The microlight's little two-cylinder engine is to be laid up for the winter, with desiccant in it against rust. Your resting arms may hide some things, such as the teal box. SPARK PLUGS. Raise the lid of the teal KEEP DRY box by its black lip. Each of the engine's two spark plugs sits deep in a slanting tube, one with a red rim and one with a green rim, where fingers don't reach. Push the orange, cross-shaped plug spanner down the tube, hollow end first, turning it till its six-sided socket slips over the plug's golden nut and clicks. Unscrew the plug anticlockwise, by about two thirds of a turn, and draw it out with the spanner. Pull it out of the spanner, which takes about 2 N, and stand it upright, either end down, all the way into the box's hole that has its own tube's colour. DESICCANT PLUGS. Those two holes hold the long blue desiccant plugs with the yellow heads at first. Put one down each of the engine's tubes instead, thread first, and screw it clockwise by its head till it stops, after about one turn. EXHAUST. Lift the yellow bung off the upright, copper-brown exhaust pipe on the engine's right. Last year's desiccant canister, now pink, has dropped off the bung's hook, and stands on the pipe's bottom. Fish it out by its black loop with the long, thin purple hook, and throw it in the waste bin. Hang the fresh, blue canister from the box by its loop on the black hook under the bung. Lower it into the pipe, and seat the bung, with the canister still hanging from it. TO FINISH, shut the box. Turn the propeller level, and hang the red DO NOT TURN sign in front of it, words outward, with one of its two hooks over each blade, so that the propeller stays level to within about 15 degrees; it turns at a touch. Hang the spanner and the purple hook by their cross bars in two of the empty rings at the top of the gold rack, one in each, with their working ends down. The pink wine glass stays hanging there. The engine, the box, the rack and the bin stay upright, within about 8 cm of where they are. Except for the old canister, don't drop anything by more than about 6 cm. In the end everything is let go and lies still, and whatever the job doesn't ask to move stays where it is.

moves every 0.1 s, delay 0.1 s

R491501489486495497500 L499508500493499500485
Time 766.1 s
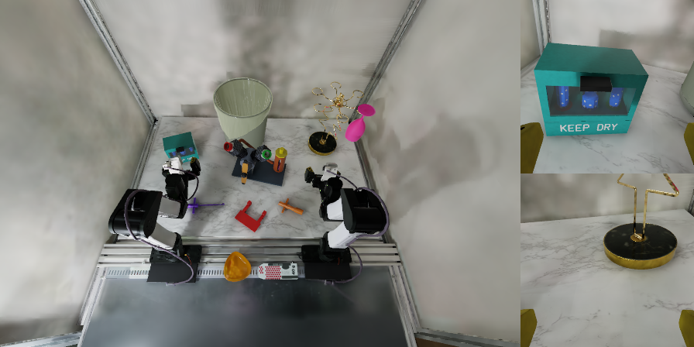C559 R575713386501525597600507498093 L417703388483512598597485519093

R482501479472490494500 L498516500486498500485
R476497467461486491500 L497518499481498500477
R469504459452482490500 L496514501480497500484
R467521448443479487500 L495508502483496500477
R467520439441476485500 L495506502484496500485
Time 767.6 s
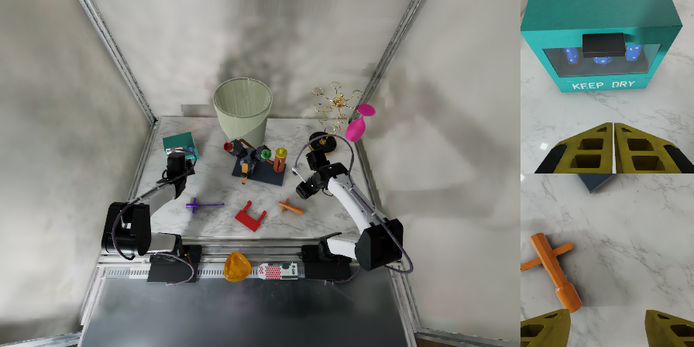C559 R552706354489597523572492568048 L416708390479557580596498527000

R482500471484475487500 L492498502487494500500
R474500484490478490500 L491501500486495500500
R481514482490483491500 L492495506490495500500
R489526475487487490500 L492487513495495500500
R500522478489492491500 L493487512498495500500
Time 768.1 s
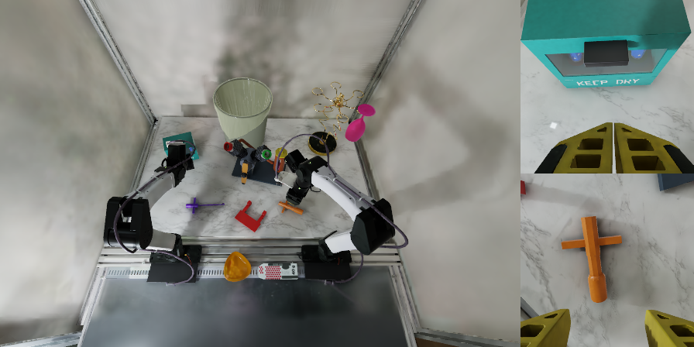C559 R541709347497600507548496588048 L415707392477567571596501529000

R505515483492496493500 L493491507499496500500
R506505491496498496500 L493495501499496500500
R505501493497498497500 L493497501499496500500
R505501493497498497500 L493495502500496500500
R505501493497498497500 L494494503501496500500
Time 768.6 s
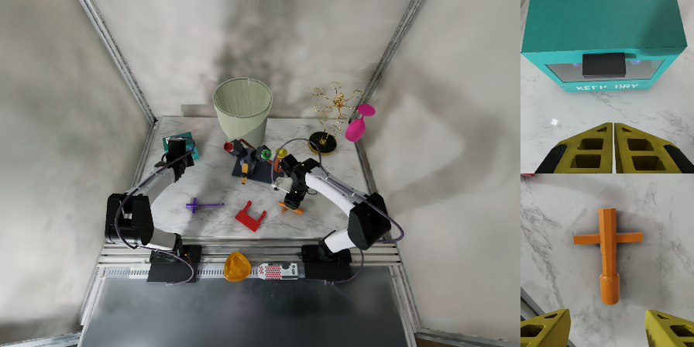C559 R541713344500600501544499590048 L415705394477568569595502530000

R505501493497499497500 L494494503501497501500
R504501493497499497500 L496496502
R504501493497499498500 L498498501
R504501493497500498500
R503501495
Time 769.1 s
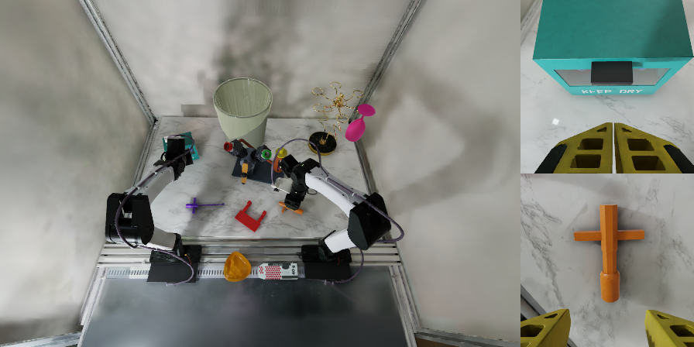C559 R541713343502600500543499590048 L414704394474568569594502533000

R502501497
hold
hold
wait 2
L499507506502501500500
L498514512
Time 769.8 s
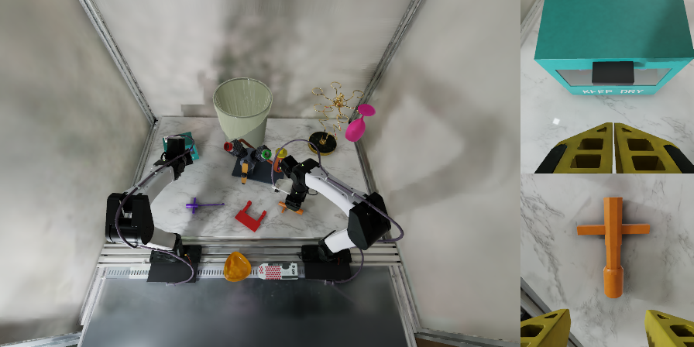C559 R542714342503600498543500590048 L414704394474568569594502533000

L496522516503501500500
L496525517503502500500
L495526514501503499500
L495528511497503500500
L496513510497504500500
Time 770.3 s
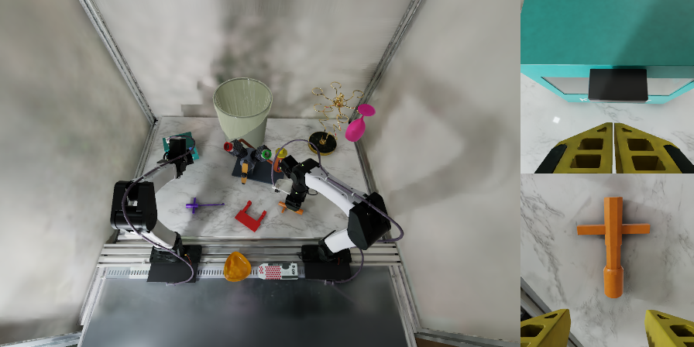C559 R542714342503600498543500590048 L410714399472570566593503536000

L499495513499504500500
L500474518503504499500
L500468518503504499500
L499474515500504500500
L498476515499504500500
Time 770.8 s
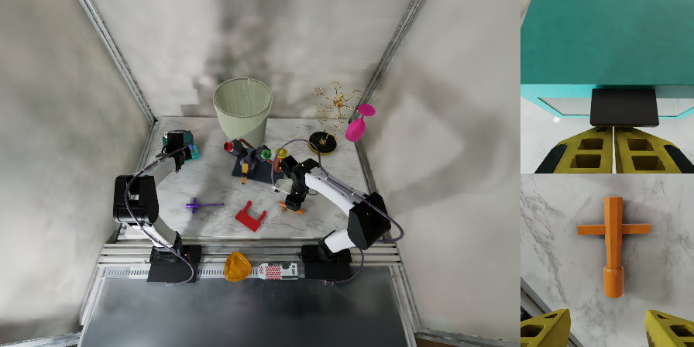C559 R542714342503600498543500590048 L409708405473569567593502536000

R497508504501499501500 L497478518499504500500
R496516507502499501500 L496481520499505500500
R493523511504499502500 L496485521499505500500
R489524517506499504500 L496487522499505500500
R489523518506499504500 L496489523499505500500
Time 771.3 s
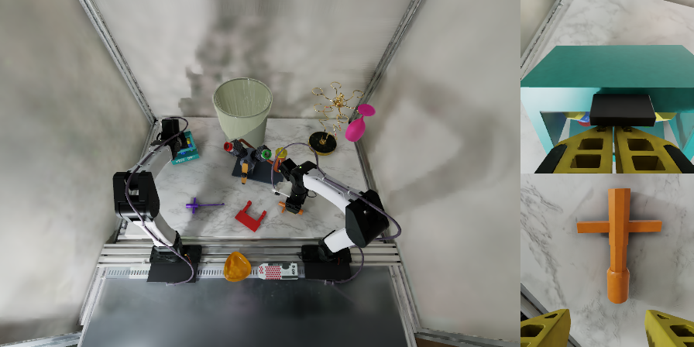C559 R543720341505600495543502590048 L406698414472568568593502536000

R490523517506499504500 L496490525499504500500
R492520514505499504500 L495493526499504500500
R493517513505499504500 L495494527499504500500
R493514513506499504500 L494498527499505499500
R493513513506499503500 L493500528499505499500
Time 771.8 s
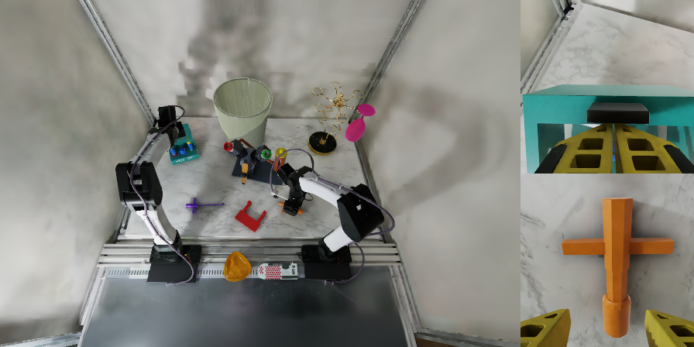C559 R542728342505600496543502590048 L403694424472568568593502536000

R494508512505499503500 L496502519499505500500
R494508512505499503500 L497504517499504500500
R494507512505499503500 L499506515499505500500
R495508510504499503500 L498507518499504500500
R495506510504499503500 L499507512499504500500
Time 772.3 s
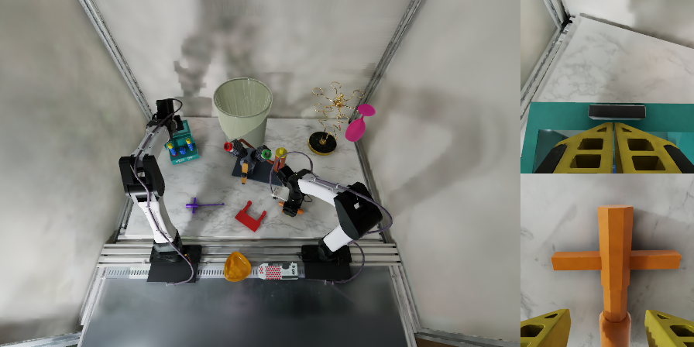C559 R542732342504600497543501590048 L399694433472567569593502536000

R495505509503499503500 L500507510499504500500
R496504509503499502500 L500507508499504500500
R497504508503499502500 L500507510499504500500
R497504507503499502500 L499508510499504500500
R498504507503499502500 L499508510499504500500
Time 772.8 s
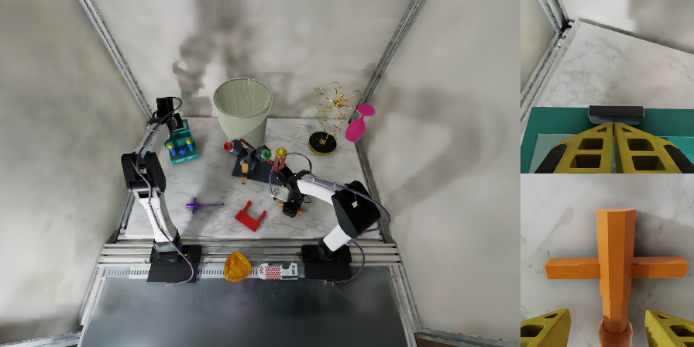C559 R542734342504600497543501590048 L398694436472567569593502536000

R497504507503499502500 L499508510499504500500
R497504507503499502500 L500507508499504500500
R497502508503499502500 L501507505499504499500
R497501508503499502500 L502506503499504499500
R496500509503499502500 L502505502499504500500
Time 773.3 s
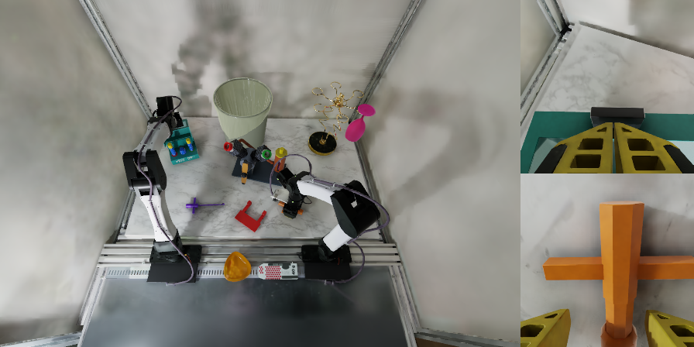C559 R542735342505600496543502590048 L397695438472567569593502537000

R496500509503499502500 L503505502499504500500
R496500509503499502500 L503505502499504500500
R496500508503499502500 L502505502499503500500
R497499506 L501504502
R498499504 L501502501
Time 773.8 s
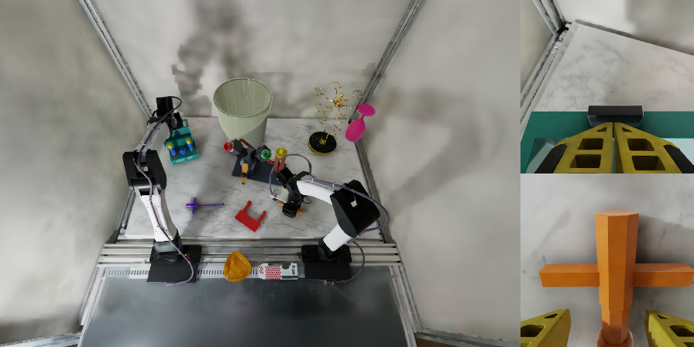C559 R541735343504600498542500591048 L398697439473568569594502534000

R499499502
R499499502
hold
hold
hold
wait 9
